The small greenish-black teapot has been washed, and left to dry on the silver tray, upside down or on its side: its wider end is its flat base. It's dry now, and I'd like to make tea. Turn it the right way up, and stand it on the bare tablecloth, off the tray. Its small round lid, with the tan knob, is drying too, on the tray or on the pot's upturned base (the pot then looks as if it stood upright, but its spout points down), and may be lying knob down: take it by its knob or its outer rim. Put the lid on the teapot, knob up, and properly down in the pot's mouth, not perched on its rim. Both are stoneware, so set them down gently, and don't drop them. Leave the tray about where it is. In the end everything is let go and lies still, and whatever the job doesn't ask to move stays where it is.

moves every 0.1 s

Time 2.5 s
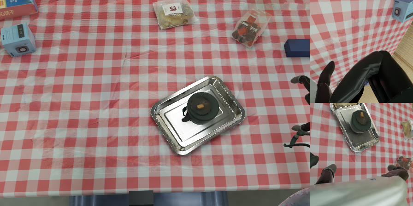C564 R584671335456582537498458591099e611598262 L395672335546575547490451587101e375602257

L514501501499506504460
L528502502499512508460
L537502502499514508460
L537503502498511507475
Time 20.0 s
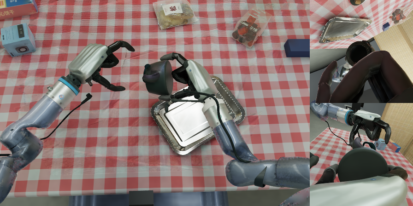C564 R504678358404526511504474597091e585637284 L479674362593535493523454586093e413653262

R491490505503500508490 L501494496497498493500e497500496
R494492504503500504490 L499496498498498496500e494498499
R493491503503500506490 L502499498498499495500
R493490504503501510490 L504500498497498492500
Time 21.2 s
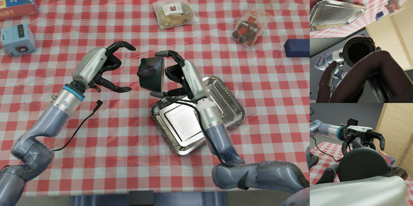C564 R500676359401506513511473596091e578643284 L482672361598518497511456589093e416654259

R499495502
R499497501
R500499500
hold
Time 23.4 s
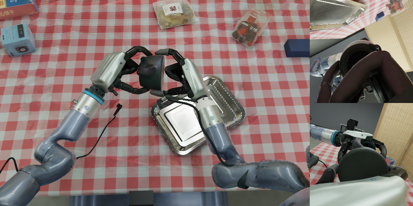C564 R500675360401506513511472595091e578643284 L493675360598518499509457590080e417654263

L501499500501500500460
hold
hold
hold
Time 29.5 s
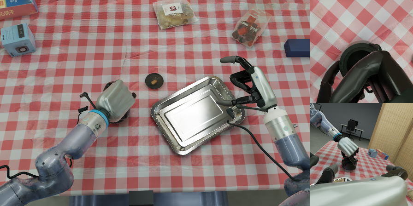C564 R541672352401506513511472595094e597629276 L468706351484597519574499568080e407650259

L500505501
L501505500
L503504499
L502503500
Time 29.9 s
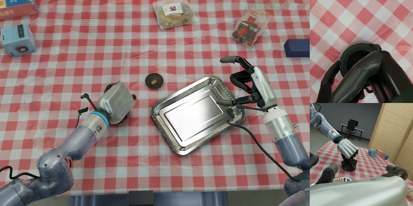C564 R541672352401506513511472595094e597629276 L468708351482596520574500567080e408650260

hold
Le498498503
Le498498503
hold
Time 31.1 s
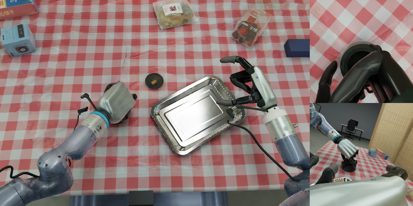C564 R541672352401506513511472595094e597629276 L468708351483596520574499567093e407649261

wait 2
L502487497
L504474494
L510466496499502499500e482480531
L512465498497503498500e483475541
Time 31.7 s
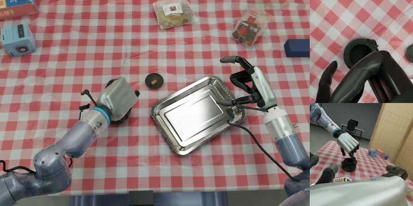C564 R541672352401506513511472595094e597629276 L471698349486597518575499566093e403645268

L518476511497504499460
L524490521496504498460
L524496523496504498462
L524500523496504498481
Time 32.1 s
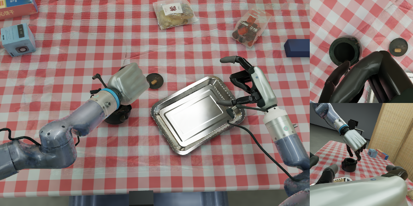C564 R541672352401506513511472595094e597629276 L480694357490599513578500562039e404638284

L525504525496504498494
L524506525497503498500
L523509524497503497500
L524513522496504497500e523489523
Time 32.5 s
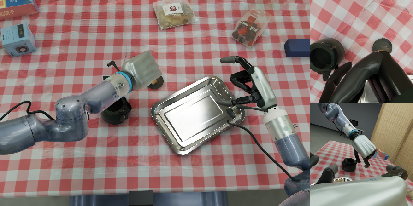C564 R541672352401506513511472595094e597629276 L489697367494600508581500558035e411634294

L522513520496503497500e523489522
L513508513498503499500
L508510509498503500500
L509512506498502499500
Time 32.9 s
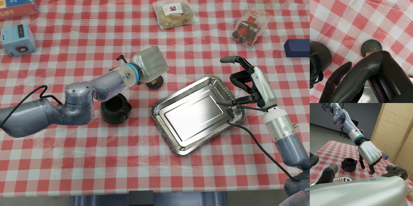C564 R541672352401506513511472595094e597629276 L494702373497600504583500556035e417631300

L508512506498502499500
L509510504498502498500
L506508504
L505507502498501499500
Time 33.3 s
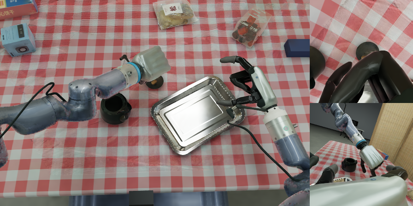C564 R541672352401506513511472595094e597629276 L496705375499600502584500554035e421632301

L506506502
L505506502
L505506502499501499500
L505504501
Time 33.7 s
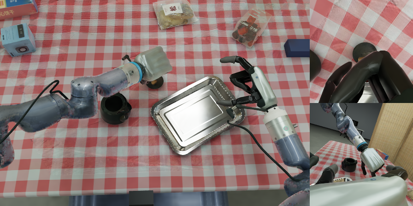C564 R541672352401506513511472595094e597629276 L497708376500600501585500553035e424632302

L503502501
L503501499
L503500499
L502500499
L502500500
hold
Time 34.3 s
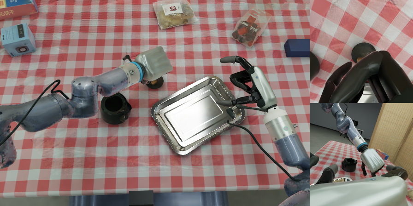C564 R541672352401506513511472595094e597629276 L498708376500600500585500553035e425633302

hold
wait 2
L501506500500502500500
L501510499
L500510499500502500500
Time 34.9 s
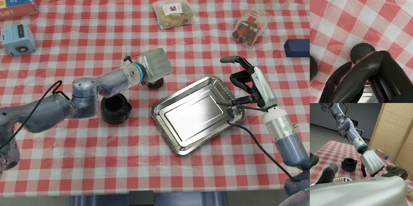C564 R541672352401506513511472595094e597629276 L498710376500600500586500551035e426634302

L501508499
L499508501
L501508500
L500506499
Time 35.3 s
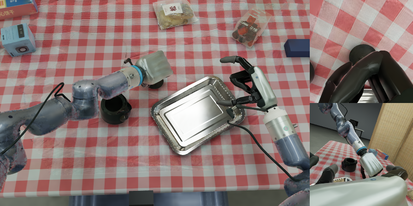C564 R541672352401506513511472595094e597629276 L498713376500600500586500550035e428635301

L500504499
L500503500
L499504501500500501490
L500504500500500501490
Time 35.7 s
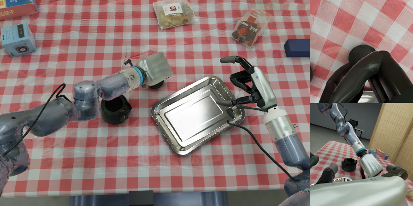C564 R541672352401506513511472595094e597629276 L498715376500600500586500551028e429636300

L500502500
hold
L499500500500500500477
L499500500500500500477
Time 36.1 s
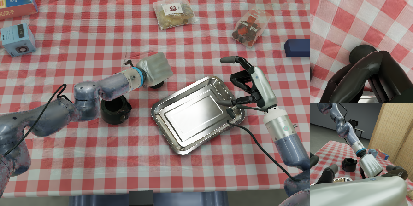C564 R541672352401506513511472595094e597629276 L498715376500600500586500551019e430636300

L499500500500500500485
L499500500500500500485
L499500500500500500485
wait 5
L497484498
L494467495
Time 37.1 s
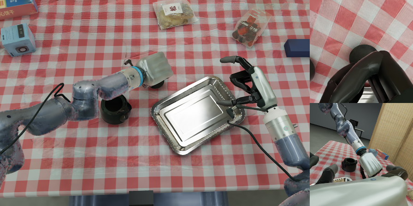C564 R541672352401506513511472595094e597629276 L498711375501600499586500550019e425634301

L480462488
L468466480
L466476479500498501490
L470482481
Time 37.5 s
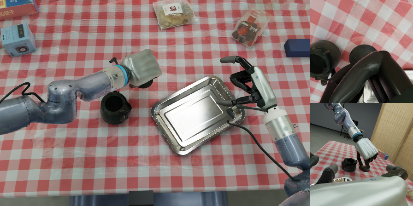C564 R541672352401506513511472595094e597629276 L489699368500600500586500551019e410626300

L474486481
L473489480
L472492480501499500490
L474494483
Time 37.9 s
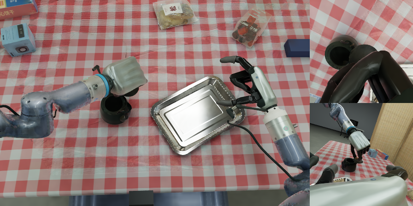C564 R541672352401506513511472595094e597629276 L479695358500600500586500551019e398623293

L483495489
L487500492
L488505492
L489506493
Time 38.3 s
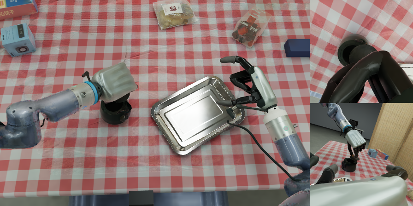C564 R541672352401506513511472595094e597629276 L472695354500600501585500552019e392623286

L493504494
L495503494
L496503495
L496504495500499500490
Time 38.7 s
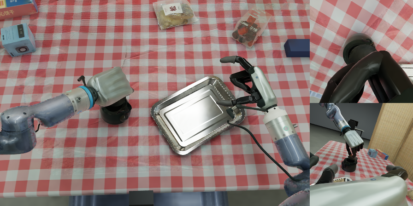C564 R541672352401506513511472595094e597629276 L470697351500600501585500552019e391624283

L496504495
L496503496
L497502498
hold
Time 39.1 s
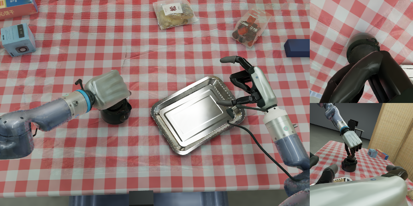C564 R541672352401506513511472595094e597629276 L468698350500600500585500553019e390625280

hold
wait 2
L501503500
L500506500
L499505500
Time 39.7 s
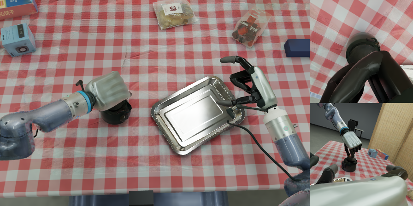C564 R541672352401506513511472595094e597629276 L469699350500600501585500552019e390626280

L499505500
L500506501
L500506501
L500506500
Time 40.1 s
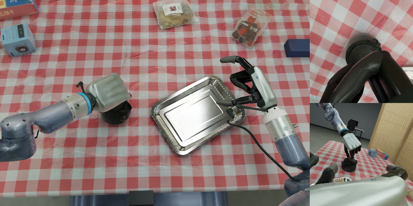C564 R541672352401506513511472595094e597629276 L468701350500600501585500552019e391628279

L500506500
L500503501
hold
hold
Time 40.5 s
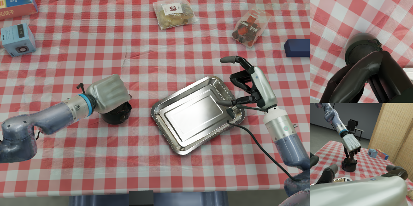C564 R541672352401506513511472595094e597629276 L468702350500600500585500553019e391629279

hold
L500498501500500500518
L500496501500500500518
L496481500500500500512
L492468499500500500505
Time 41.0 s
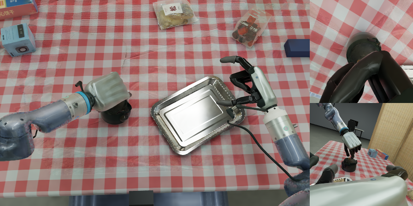C564 R541672352401506513511472595094e597629276 L468699349501600500585499553026e390627279

L474465496
L459468493
L454479492
L461485492
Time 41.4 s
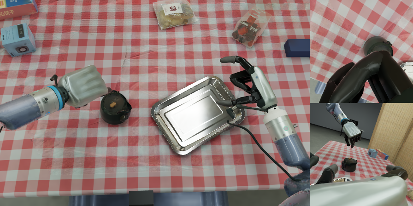C564 R541672352401506513511472595094e597629276 L454686346500600501585499552026e381612273

L467489492
L478492495
L481495496
L482495496
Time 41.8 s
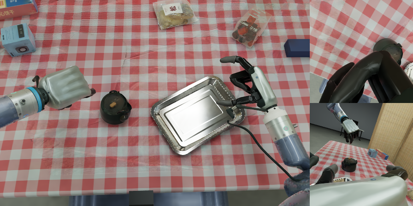C564 R541672352401506513511472595094e597629276 L447683344501600501586499552026e378606267

L481497497
L484497497
L487498498
L489498498
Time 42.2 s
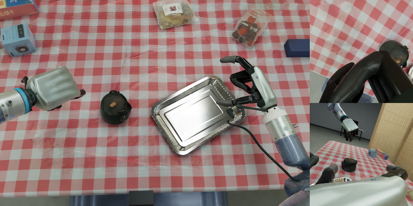C564 R541672352401506513511472595094e597629276 L440682342500600501585499552026e376603263

L491498498
L491499498
L491499499
L491499499
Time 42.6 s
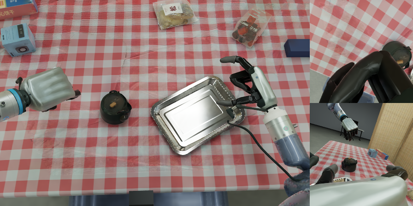C564 R541672352401506513511472595094e597629276 L437681341500600501585499552026e376602261

L494499499
L497500500
hold
hold
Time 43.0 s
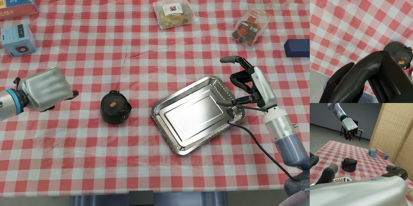C564 R541672352401506513511472595094e597629276 L436681341500600500585499552026e376602261

hold
hold
hold
hold
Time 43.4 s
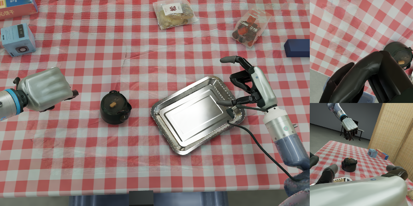C564 R541672352401506513511472595094e597629276 L436681341500600500585500552026e376602261

hold
hold
hold
hold
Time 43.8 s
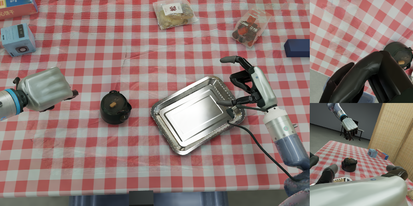C564 R541672352401506513511472595094e597629276 L436681341500600500585500552027e376602261

hold
hold
hold
hold
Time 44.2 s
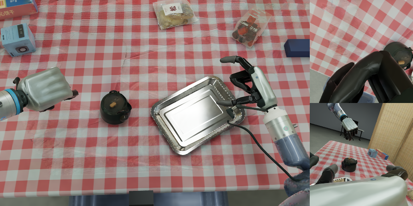C564 R541672352401506513511472595094e597629276 L436681341500600500585500552027e376602261

done
